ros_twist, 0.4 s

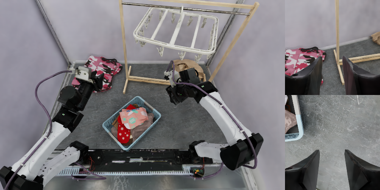R 263 -191 214, 52 32 -79, 63 -77 10, 42. L 301 192 362, 94 -30 18, -30 -95 -4, 32. Camera -193 1 891, 57 -2 -82, -1 -100 2

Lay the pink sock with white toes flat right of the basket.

right_twist: {linear: {x: -0.015, y: 0.095, z: -0.027}, angular: {x: -0.08, y: 0.26, z: 0.37}}
right_gripper: {position: 0.031}
left_twist: {linear: {x: -0.019, y: 0.116, z: -0.077}, angular: {x: 0.17, y: 0.40, z: -0.05}}
left_gripper: {position: 0.031}
